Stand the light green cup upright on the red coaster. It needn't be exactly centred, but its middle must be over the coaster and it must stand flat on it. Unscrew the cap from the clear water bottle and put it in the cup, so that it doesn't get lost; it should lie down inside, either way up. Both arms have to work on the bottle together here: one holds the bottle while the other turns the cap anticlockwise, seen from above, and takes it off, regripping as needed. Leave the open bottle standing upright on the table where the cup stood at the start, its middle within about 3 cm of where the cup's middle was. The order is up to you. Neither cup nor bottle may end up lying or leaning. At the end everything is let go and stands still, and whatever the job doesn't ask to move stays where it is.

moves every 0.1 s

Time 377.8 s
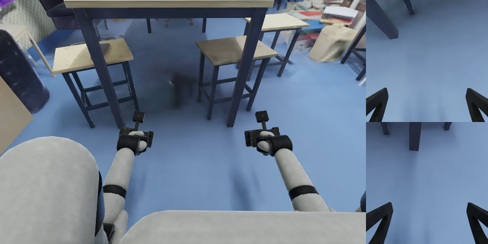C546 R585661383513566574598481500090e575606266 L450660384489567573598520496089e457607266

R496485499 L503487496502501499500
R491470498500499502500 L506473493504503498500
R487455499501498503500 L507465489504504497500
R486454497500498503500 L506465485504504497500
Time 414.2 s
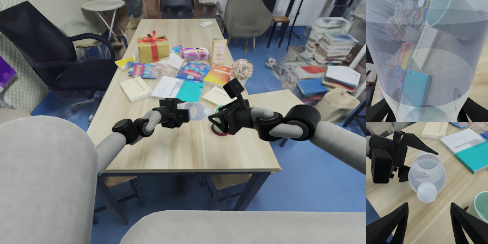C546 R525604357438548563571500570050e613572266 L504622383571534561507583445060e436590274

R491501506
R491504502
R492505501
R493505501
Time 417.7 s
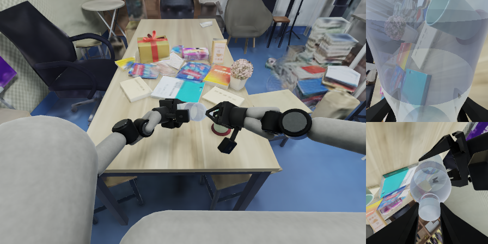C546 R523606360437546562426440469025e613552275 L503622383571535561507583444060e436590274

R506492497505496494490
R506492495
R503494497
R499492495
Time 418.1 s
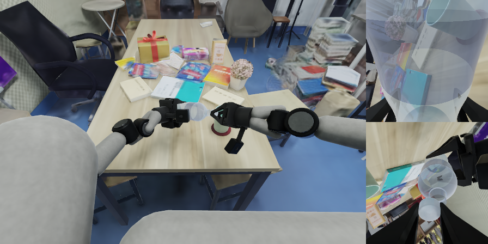C546 R527605360438548562424444468025e614549273 L503622383571535561507583444060e436590274

R498490494
R500490495
R500491495
R498492495
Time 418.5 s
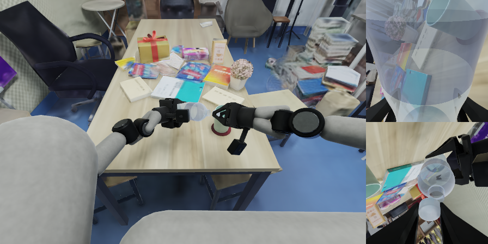C546 R528604358438548562424444467025e615547272 L503622383571535561507583444060e436590274

R497493497
R496493499
R495493499
R495494499
R495493499
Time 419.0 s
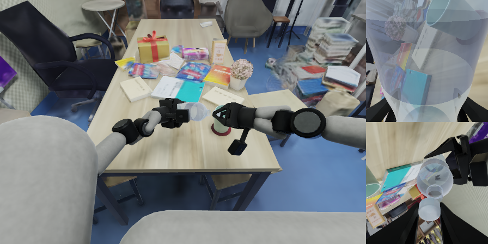C546 R528603357438548562424444467025e615546271 L503622383571535561507583444060e436590274

R497495500
R498497500
R498498500
R499498500
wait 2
R500499500487510513490 L498499502498497496490
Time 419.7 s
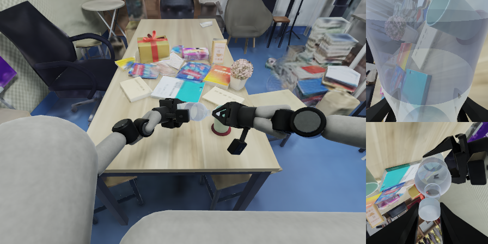C546 R527602357437547562426439471025e615546271 L504622383571534561508583444060e436590274

R499498500474520526490 L496500503496495492490
R500501499469523530490 L494501505495494490490
R504504501468523529490 L493502505495493490490
R505504501468523529490 L493501505495493490490
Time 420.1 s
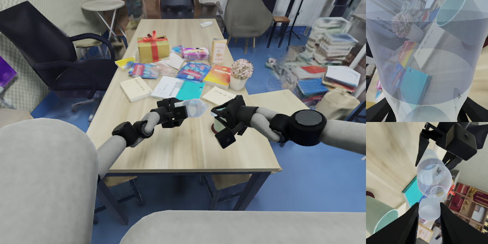C546 R526602357436545562454413516025e616549270 L502621383572529563520578441060e437592273

R503503500468523529490 L494501505495493490490
R502502499468523529490 L493501506495493490490
R502501499468523529490 L492502506494492490490
R502500500469523530490 L492502506494492490490
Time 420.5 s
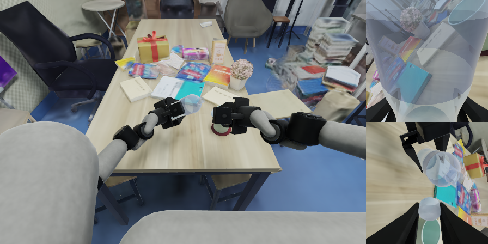C546 R526603357437547562514428568025e616553269 L500622385570523568538568438060e439595271

R501500500469523530490 L493502505495493490490
R506502505476517514490e498496506 L494501505495493490490
R509502510484510498490e495487513 L493502505494493490490
R514497517488508492490 L494502504494493490490
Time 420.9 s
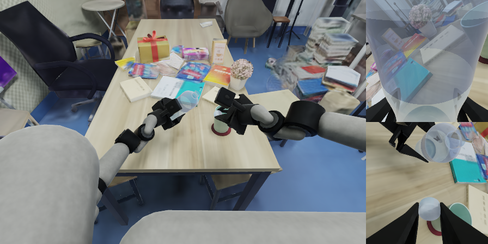C546 R530605358445558560541456580025e615553272 L498622387567518572552558437060e441597270

R513496516487507492490 L494502504495493490490
R512498515487507493490 L494503504495493490490
R512496517487507493490 L494503504495493490490
R511498517487507493490 L494503504494493490490
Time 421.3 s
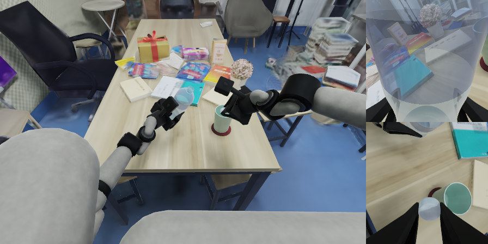C546 R536606363459575552546468583025e611550279 L496622388563514576564545438060e444600268

R509497517487507493490 L495504503494493490490
R507499516487508494490 L495505503494493490490
R506499517487508494490 L495505503495493490490
R505502519486507494490 L495506504495493490490
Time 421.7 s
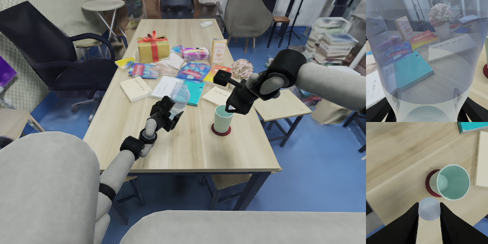C546 R541608369473588539554480582025e604549288 L495624389558510581575532442060e447602267

R504503521486507494490 L495508504494493490490
R502505522487507494490 L496511502494493490490
R500508521487507493490 L497513501494494490490
R499508520487506493490 L498513501494494491490
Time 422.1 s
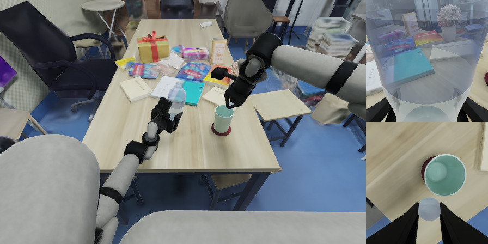C546 R544612376486596522562491578025e590546299 L494627390553508584583517446060e451604266

R497505518490505495490 L498511501495495493490
R497502515492504496490 L498508501496495494490
R497501508495502498490 L498506501497497496490
R498501506497501498490 L498506500497498497490
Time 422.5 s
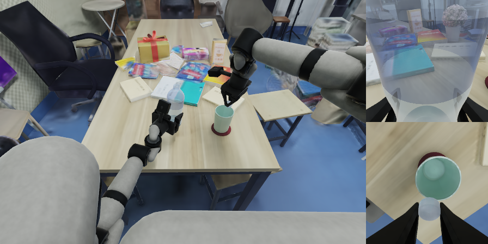C546 R544614381492599513566496575025e577541305 L494629391550508586586509450060e454606265

R499503507496502498490 L498506500497498497490
R501503508495502497490e472489507 L499506500497497497490
R498502507496501498490e472489506 L499506500497497497490
R496500507497501498490 L499506500497498497490
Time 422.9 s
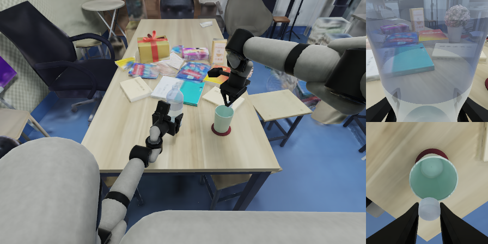C546 R545616384496600506568498573025e568539307 L494631391548507587587504452060e455606265

R498500507497502498490 L498506500497498497490
R498502505497501499490 L498505500497498497490
R497500503 L499504500
R496497502 L499503500
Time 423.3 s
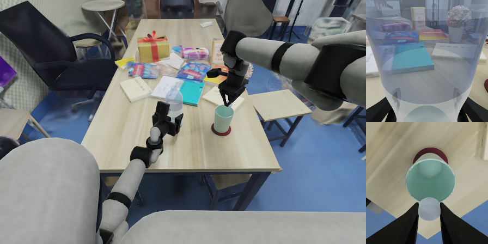C546 R545617385498600503569499572025e561538309 L494632391547507588588501453060e456607264

R498497502 L498503500
R500497501 L498503500
R500498501 L498503500
hold
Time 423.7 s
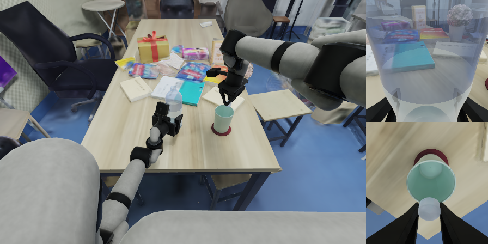C546 R544617385498600503569499572025e561538309 L493632391547508588588500453060e456607264

hold
hold
hold
R499514501 L500503500
R498527502 L500506500
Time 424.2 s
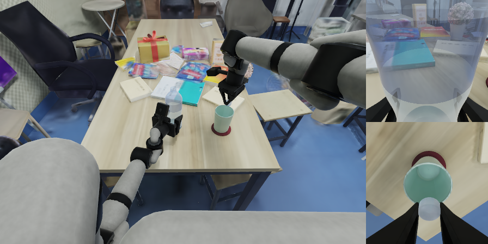C546 R545617387497600505569499572025e560538309 L493633391546509588589500454060e456607264

R497527498 L501503500
R497525497 L501499501
R498520502 L501498501503501501490
R498519501 L501500501
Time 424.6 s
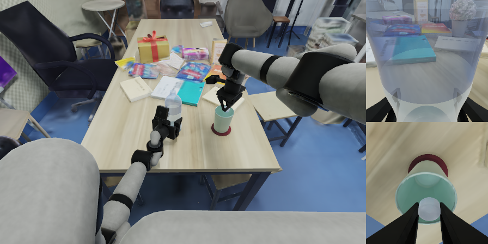C546 R545627387497600504569499572025e555543310 L493637390545510589589499455060e457607265

R496519497 L502498501
R497512498 L503496501
R498509499 L502497500
R498509499 L502499500
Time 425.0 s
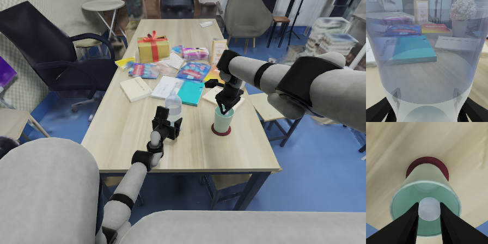C546 R544631388498600505569498572025e552545310 L493638390545509589589499455060e458607265

R497511497 L502499500
R498511497 L502500500
R498510498 L502501500
R498511498 L502501500
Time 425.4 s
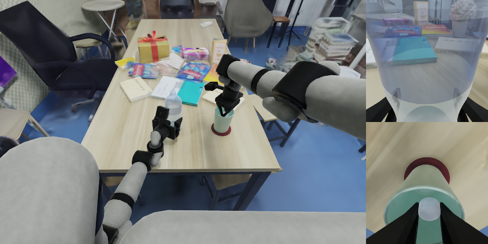C546 R545634388498600504570498572025e552548310 L493638391545508589589499455060e458607266

R496509497 L502501499
R495505498 L502501499
R495500499 L502501498
R496500499500500500514 L502501498500501501531
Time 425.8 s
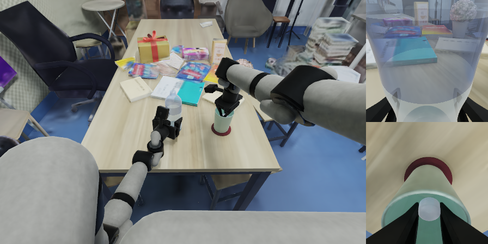C546 R544636387498600503570499572026e552550310 L493638391545508589589500455064e458607266

R498500500500500500506 L502501498500501501531
L501500499500501501521
hold
R499501498 L501497500
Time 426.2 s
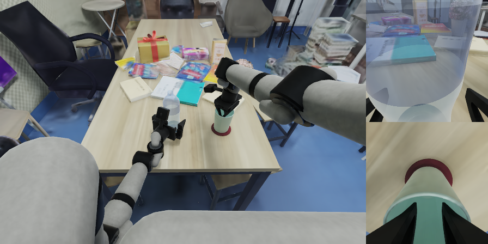C546 R544636387498600504569499572030e552550310 L493639391546509588589500454088e458607266

L501497500
L501497500
L501498500
L500498500
L500498501
L501498500
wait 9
R500497500500500500492 L496497494
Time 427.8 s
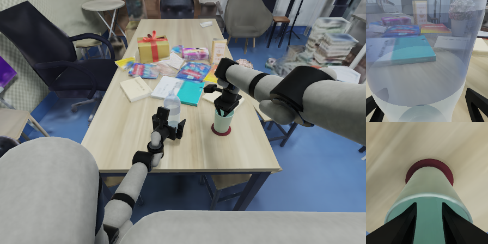C546 R543637387498600503569499572028e552549310 L493638391546508588589500454088e458607265

R500496500500500500492 L493496488
R502483501500500500495 L491499483
R504469502 L489503481
R509458503 L488502480
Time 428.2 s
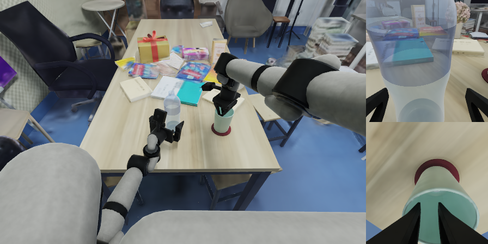C546 R541631385496600502568502573021e553545310 L491635384547507588588502453088e454608259

R513457501503502499500 L488501481
R514469501503502499500 L489502487
R516477497506502503524 L489501487
R515483492508503506524 L489499485
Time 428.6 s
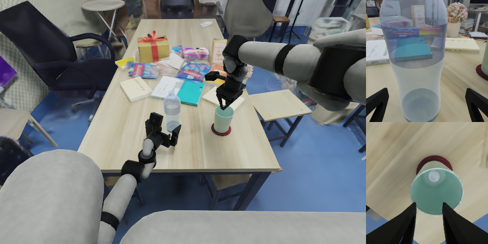C546 R542620383491599508568501573037e564537307 L488634379547507588588502453088e450608253

R522487489507504506513 L489500486
R526489494506504503522 L490503488
R518494493504504504521 L492501490
R509494495504502504511 L492500492
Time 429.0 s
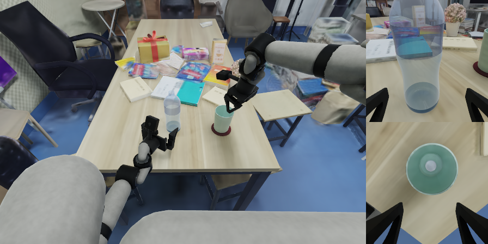C546 R549618379487598515572499570064e581536303 L486634374547507588588502453088e447608249

R505494496504501503500 L493501494
R507493498503502503500 L494502495
R508493498503502503500 L494501495
R508493499504502503500 L494500494
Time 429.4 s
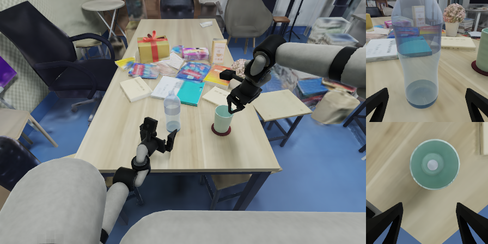C546 R550616377484597518572499569064e587536300 L485633372547507588588501453088e446608247

R506494499503501502500 L494501495
R504496501 L495502498
R502496502 L496502500
R500496503 L496501500
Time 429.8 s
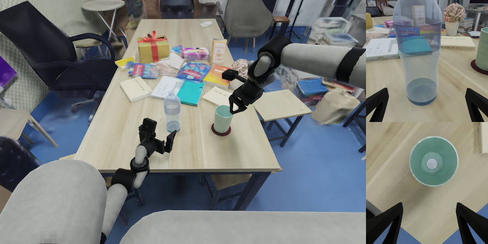C546 R551616376482596520572499569064e590536298 L484633371547507588588502453088e446607245

R500497503 L496501500
R501497503 L496501500
R501497503 L498500500
R501497502
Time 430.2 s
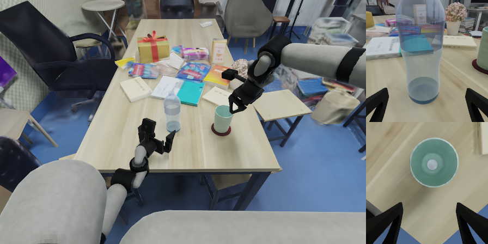C546 R551616377482596521572499569064e590536298 L483634371546508588588501453088e446607245

R501498501
R502498501
R501498501
hold
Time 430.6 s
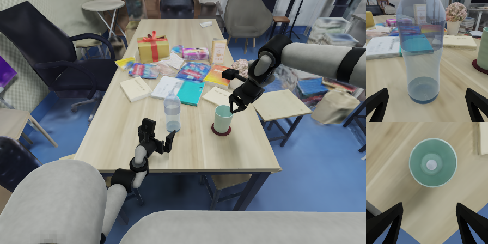C546 R551615377482596521573499569064e590536298 L483634371546508588589501453088e445607245

hold
hold
hold
hold
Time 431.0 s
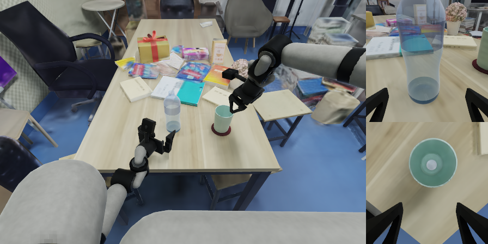C546 R551615377482596521573499569064e590536298 L483634371546508588589501453088e445607245

hold
hold
hold
hold
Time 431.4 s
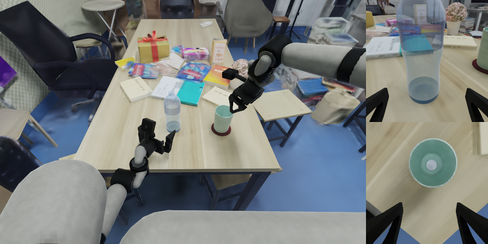C546 R551615377482596521573499569064e590536298 L483634371546508588589501453088e445607245

hold
hold
hold
hold
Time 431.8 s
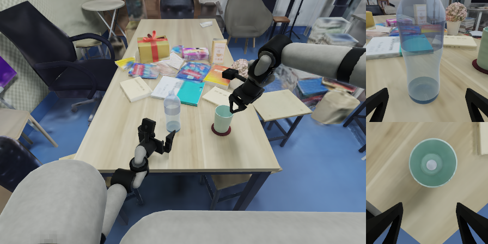C546 R551615377482596521573499569064e590536298 L483634371546508588589501453088e445607245

done
